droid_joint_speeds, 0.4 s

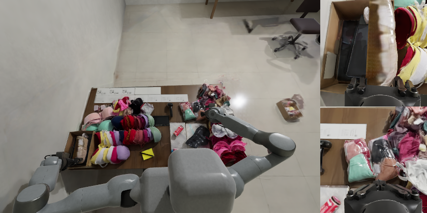R joints 52 25 -102 106 134 -29 41, 534 -320 223, 42 0 -91, 0 -100 0, 0. L joints 43 27 44 -86 -86 17 29, 202 701 189, 27 2 -96, 1 -100 -1, 53. Camera 40 55 1326, 47 -1 -88, -4 -100 -1

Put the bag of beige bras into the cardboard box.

[0.00, 0.00, 0.00, 0.00, 0.00, 0.00, 0.00, 1.00, 0.02, -0.21, 0.06, 0.10, 0.01, -0.08, -0.12, 0.56]
